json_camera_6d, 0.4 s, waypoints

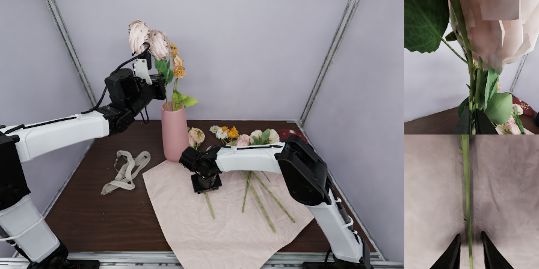R 11 213 759, -5 55 84, 96 -19 18, 34. L -136 -200 659, 39 -67 63, 91 18 -37, 4. Camera 667, 1 -77 -64
{"right": {"position": [0.011, 0.213, 0.759], "rotation": [-0.259, -0.816, 0.516, 0.965, -0.190, 0.184], "gripper": 0.034}, "left": {"position": [-0.136, -0.200, 0.659], "rotation": [-0.134, -0.719, -0.682, 0.912, 0.179, -0.368], "gripper": 0.004}}

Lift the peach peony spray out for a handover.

{"right": {"position": [0.005, 0.213, 0.765], "rotation": [-0.259, -0.832, 0.491, 0.962, -0.179, 0.204], "gripper": 0.034}, "left": {"position": [-0.132, -0.162, 0.699], "rotation": [-0.171, -0.758, -0.629, 0.912, 0.119, -0.392], "gripper": 0.000}}
